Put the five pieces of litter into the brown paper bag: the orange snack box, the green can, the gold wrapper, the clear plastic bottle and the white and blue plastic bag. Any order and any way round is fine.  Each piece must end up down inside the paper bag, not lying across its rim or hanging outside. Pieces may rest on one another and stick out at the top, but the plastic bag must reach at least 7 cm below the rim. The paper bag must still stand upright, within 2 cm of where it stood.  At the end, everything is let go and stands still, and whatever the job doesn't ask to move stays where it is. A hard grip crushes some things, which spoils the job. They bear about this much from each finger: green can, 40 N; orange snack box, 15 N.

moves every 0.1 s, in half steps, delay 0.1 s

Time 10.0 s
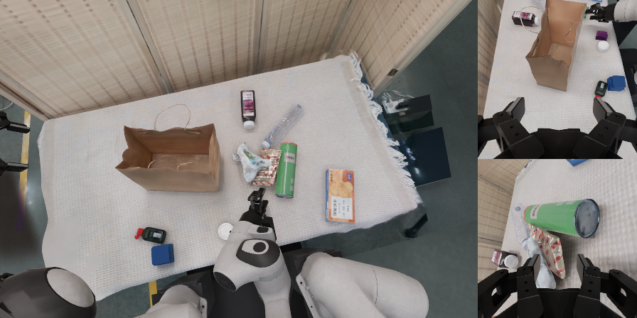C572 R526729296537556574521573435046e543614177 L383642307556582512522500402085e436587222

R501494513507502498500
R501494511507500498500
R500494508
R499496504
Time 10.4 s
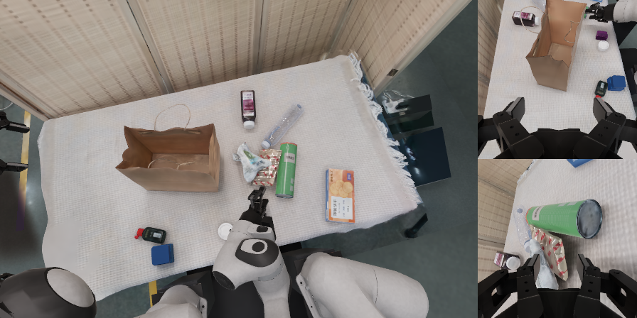C572 R526728297538554575521574436046e542615176 L383642307556582512522500402085e436587222

hold
hold
hold
hold
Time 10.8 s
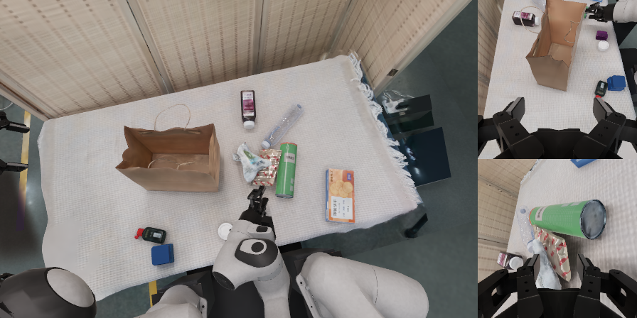C572 R526728298538553576522575437046e541616176 L383642307556582512522500402085e436587222

hold
R512518519
R524534543
R530544559
R534544569
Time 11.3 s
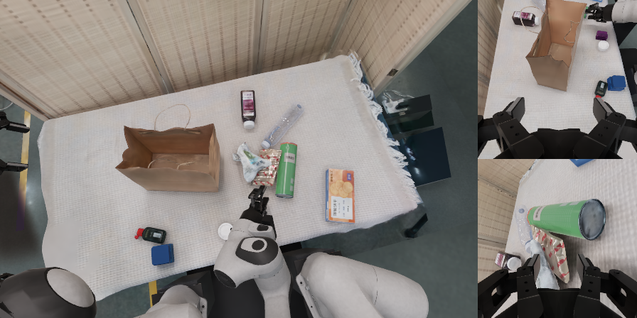C572 R527730299538553576522574437046e538618177 L383642307556582512522500402085e436587222

R530538568
R521534563
R514532557
R506522541
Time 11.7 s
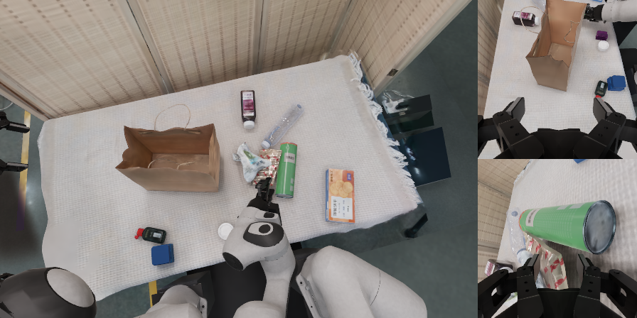C572 R533737308539554574521573435046e524625182 L383642307556582512522500402085e436587222

R499512527
R494502515504496501473
R488500505501496502473
R489500503501496502474
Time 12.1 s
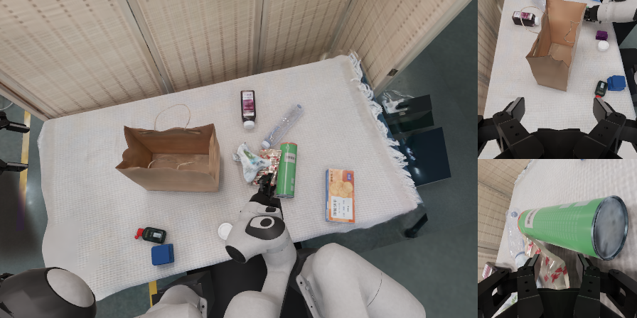C572 R535739312540553575522574436038e519631184 L383642307556582512522500402085e436587222

R491500502501496502489
R494500500500496502493
R494500499500498502495
R496500499500498500495
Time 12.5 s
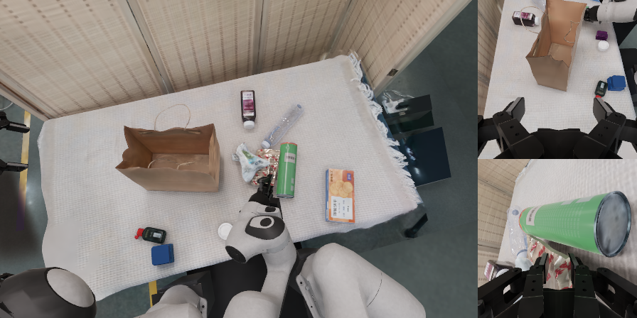C572 R534739313538553576522575437025e518632184 L383642307556582512522500402085e436587222

R499500498500498500495
hold
hold
hold
hold
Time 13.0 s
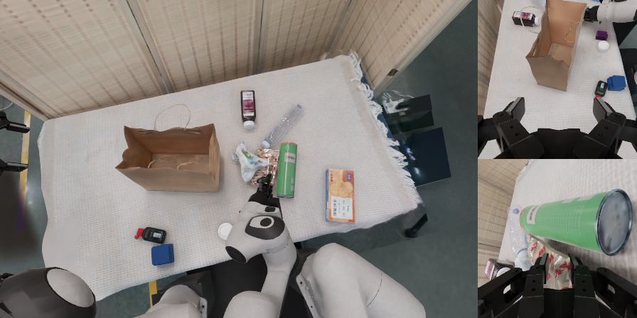C572 R533739313537553576522575437024e518632184 L383642307556582512522500402085e436587222

R503500497500500500476
hold
R504500499
R504500499
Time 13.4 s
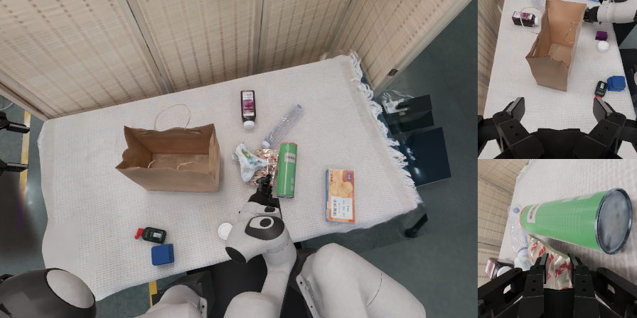C572 R533739313537553576522575437024e519632183 L383642307556582512522500402085e436587222

R504500499
R504500499
R504500499
R504500499
R504500499
R498490501496502484490
R493482502491502469490
R504466499490502466490
R510456492488502472490
R536438480487504484490
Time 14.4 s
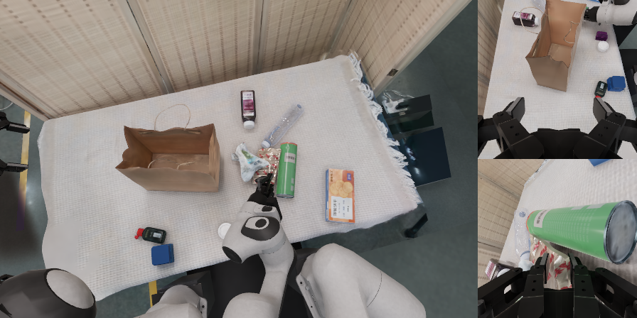C572 R534736314542547577532572438023e520631183 L383642307556582512522500402085e437587222

R566426469487506493478
R556402467486506497478
R538386466486506498479
R504380468479506503490
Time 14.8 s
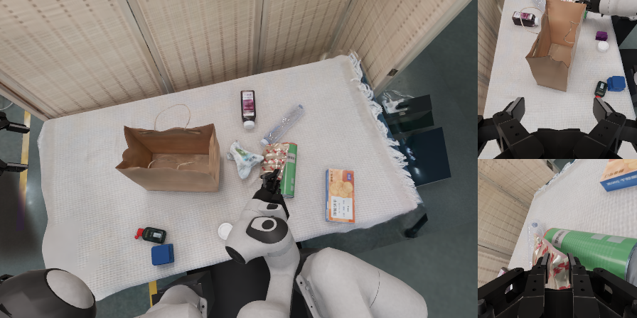C572 R540722314544544578535572439021e530624179 L383642307556582512522500402085e437587222

R481384470471506507490
R467390475462506513490
R462398480457508516490
R454402484454510517490
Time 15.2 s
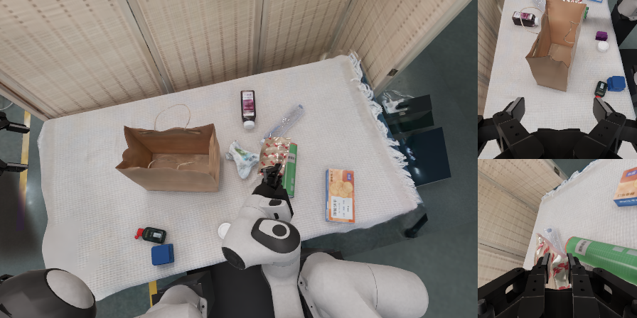C572 R536699312542550576532570436020e553612174 L383642307556582512522500402085e437587222

R446402486452512519490
R441400489452510519490
R436398492452510519490
R436400494451508521490
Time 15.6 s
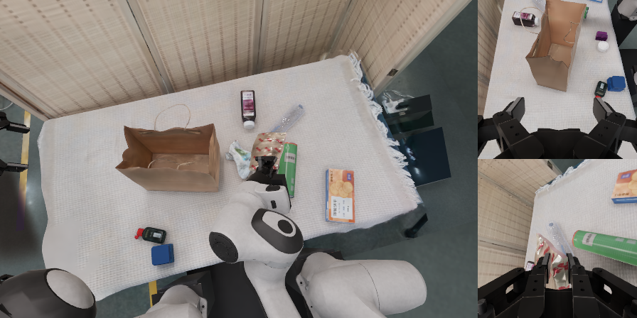C572 R529680312539563567524564427020e568605176 L383642307556582512522500402085e437587222

R434402493451508521490
R431402495449506522490
R429402496449504522490e500432597
R419404500447504522490
